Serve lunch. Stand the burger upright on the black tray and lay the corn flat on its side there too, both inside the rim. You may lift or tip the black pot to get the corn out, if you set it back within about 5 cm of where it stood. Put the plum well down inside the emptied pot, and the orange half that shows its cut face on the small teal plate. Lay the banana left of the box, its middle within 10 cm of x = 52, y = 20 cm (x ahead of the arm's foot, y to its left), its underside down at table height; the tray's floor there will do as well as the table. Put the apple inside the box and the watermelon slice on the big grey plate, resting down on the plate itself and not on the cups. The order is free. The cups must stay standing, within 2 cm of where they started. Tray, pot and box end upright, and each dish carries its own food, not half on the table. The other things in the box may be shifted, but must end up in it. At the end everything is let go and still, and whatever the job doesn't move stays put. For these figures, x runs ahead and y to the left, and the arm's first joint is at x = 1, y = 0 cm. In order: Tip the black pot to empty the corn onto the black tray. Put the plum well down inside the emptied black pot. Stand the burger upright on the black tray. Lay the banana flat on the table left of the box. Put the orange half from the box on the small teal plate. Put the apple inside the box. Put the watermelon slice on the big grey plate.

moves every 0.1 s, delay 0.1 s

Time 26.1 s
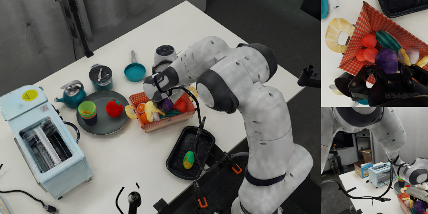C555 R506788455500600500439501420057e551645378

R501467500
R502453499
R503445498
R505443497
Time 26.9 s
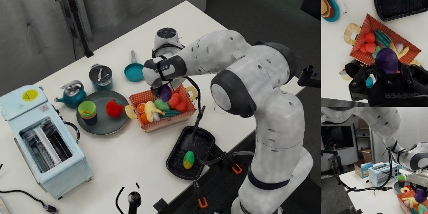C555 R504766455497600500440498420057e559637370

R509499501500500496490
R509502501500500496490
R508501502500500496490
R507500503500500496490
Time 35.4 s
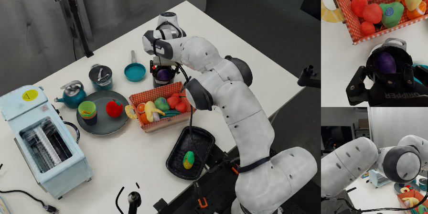C555 R505794497495598478400494496073e549688405

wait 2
R501491501
R502481503
R503463507
R504448510
R506441511
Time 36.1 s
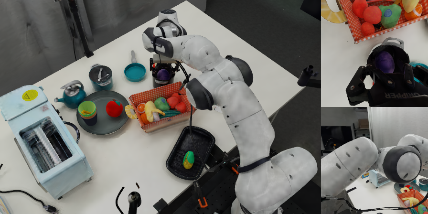C555 R505789498495597478400494496073e549687405

R507440510
R519452503502501498500
R531466496503502497500
R545479486504502497500
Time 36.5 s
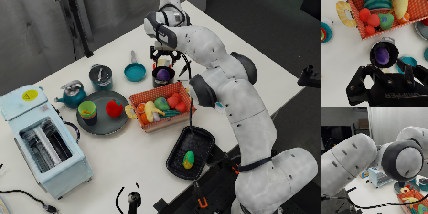C555 R507773502494598479400493495073e552683405

R556487478504501497500
R568492468505500497500
R576493461505500498500
R584494453506500498515
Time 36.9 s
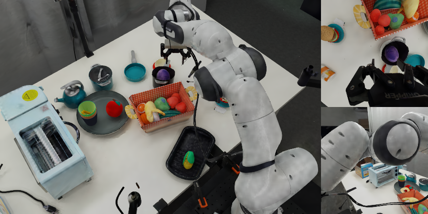C555 R521770502496599484400496497073e555671401

R589495448506500499515
R592498445506500499513
R591501444507500499500
R589506445507500499500
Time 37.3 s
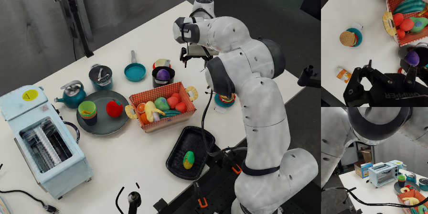C555 R546771495498599489400498498088e562655394

R587509447508499499500
R577511452508499499500
R568511457507499499500
R550508465506499499500
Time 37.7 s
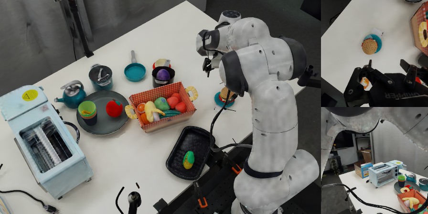C555 R571776484500600494400500498088e569646388

R536504473505499500500
R520499481505499500500
R510495487504499500500
R504492491504500500500
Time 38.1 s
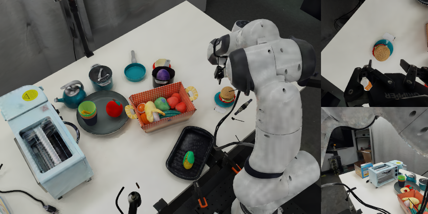C555 R582780478501600497400501498088e573643386

R502491493503500501500
R502492493503500501500
R502492493
R502494492
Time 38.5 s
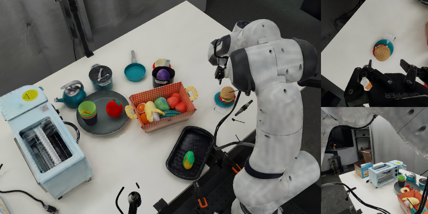C555 R582779478500600498400500498088e573643385

R502495493
R501497496
hold
hold
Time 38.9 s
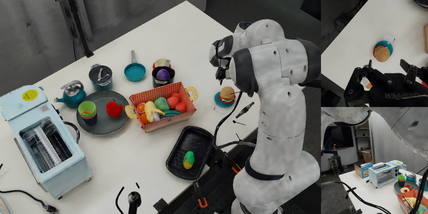C555 R583777476500600500400500498088e574640382

R501502502
R500503502
R500503502
R500503502
R500503502
R500503502
R500503502
R500502502
R500502503
R500501503
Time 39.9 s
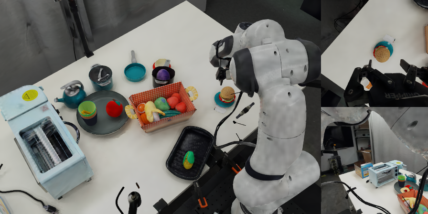C555 R583778476500600500400500498088e574640382

R500500503
R500499503
R499499503
R499499502
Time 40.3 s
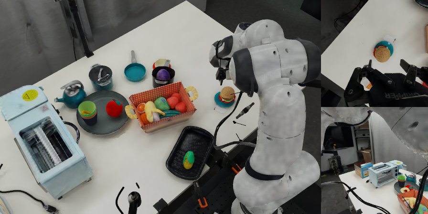C555 R583778476500600500400500498088e574641383

hold
hold
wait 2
R500513503
R500525507
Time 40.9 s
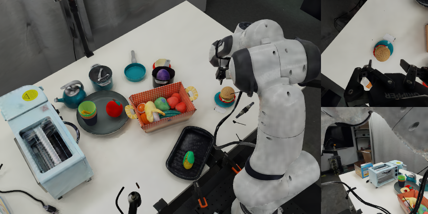C555 R583778477500600500400500498088e574641383

R500542508
R500554509
R501554507
R501547506
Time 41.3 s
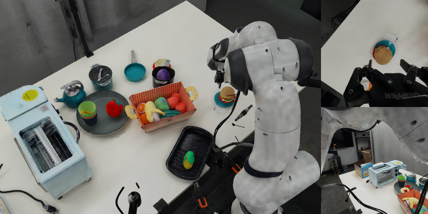C555 R583788477500600499400500499088e572646388

R502536506
R501527506
R500513503
R499502499
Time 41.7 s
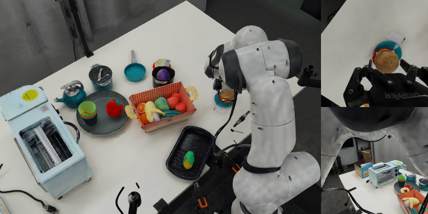C555 R583799478501600499400501498088e570653395

R499497498501499501460
R498495499501499501460
R498495499501499501460
R498495499501500501460
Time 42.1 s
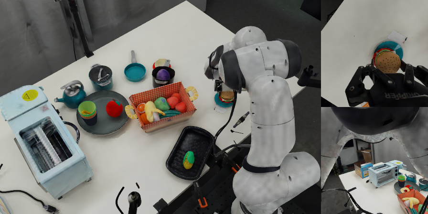C555 R583800478501600499400501498072e570654396

R498495498501500501460
R498497497501500501460
R499496497501500501460
R499496497501500501460
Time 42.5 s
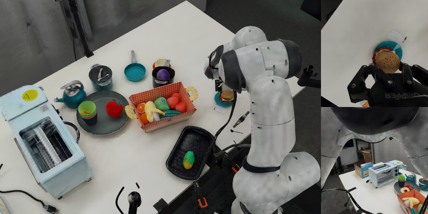C555 R583800478501600499400501498064e571654396

R500497496
R501497496
R501497496
R501498497
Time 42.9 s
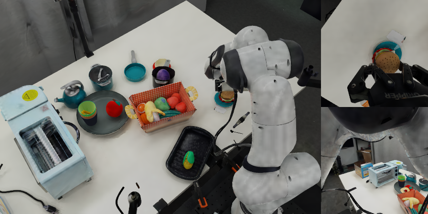C555 R583800478500600500400500499064e571653395

R501492499
R500485500
R501469500
R501456499
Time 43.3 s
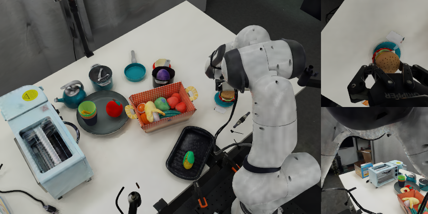C555 R583797478499600501400499498064e572651393

R502448497
R501444496
R500454494
R499465494498502499490
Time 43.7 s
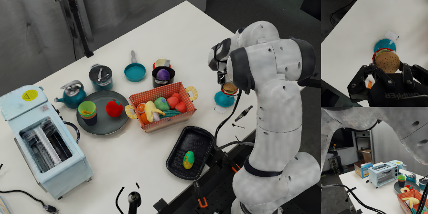C555 R583784479499600502400499496063e574644387

R499481494497502498490
R500493494497502498490
R501500496497502498490
R501503497498502498490
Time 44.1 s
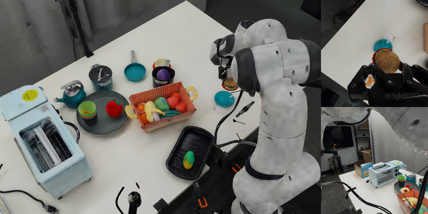C555 R583776478498600502400498496063e575640382

R501502499498502498490
R501501500498502498490
R501501501498502498490
R500501502
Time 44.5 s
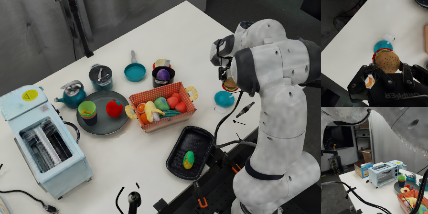C555 R583777477499600501400499497063e575640382

R501501503
R501501504
R501501505
R501501504
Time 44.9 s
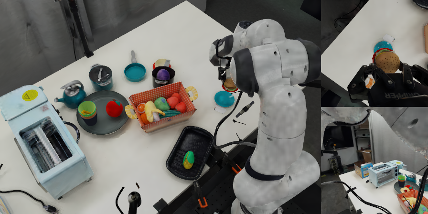C555 R583776476500600500400500498063e574640382

R501502503
R500503502
R500502501
hold
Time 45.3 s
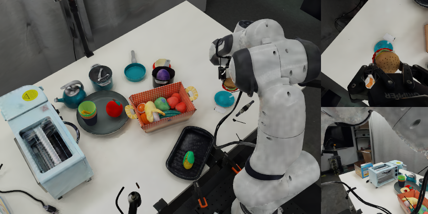C555 R583777477500600499400500498063e574641383

hold
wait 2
R496494494500498500490
R492489488500497500490
R480486470500494500490
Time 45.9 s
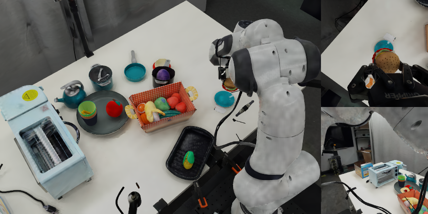C555 R583777477501600499400501497063e574641382

R469483452501492501490
R458483432501490502490
R452484420501489502490
R450486413502488502490
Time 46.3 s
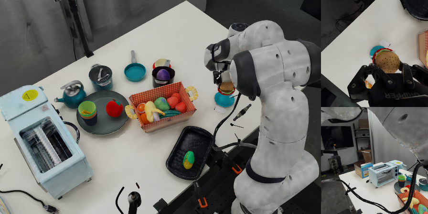C555 R575775468502600498401502489063e573637376

R449489411503488502490
R450492412503488503490
R452494414503488503490
R455499419503488503490
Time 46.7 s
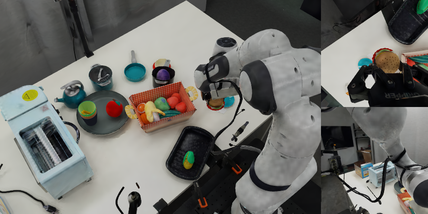C555 R560774446503600497403502477063e575630363

R458503423503488503490
R461515432503488503490
R463526440503488503490
R473537455503489503490
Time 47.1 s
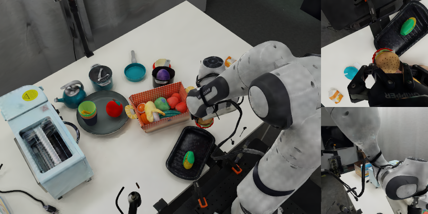C555 R547777425502600497406501465063e576627354

R482545468502491502490
R492544483502495502490
R498541493501497502490
R501535499
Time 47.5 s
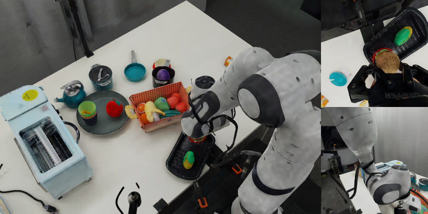C555 R541788415501600499410501457063e570629358

R502529501
R501523504
R501520506
R503511503
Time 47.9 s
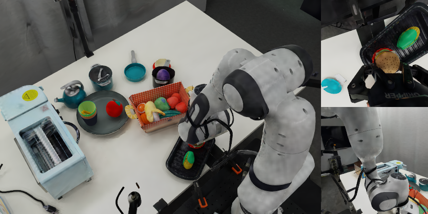C555 R541797413501600498410500456063e564633366

R504503501
R504499500502500501525
R503496501502500501525
R503496501502500501525
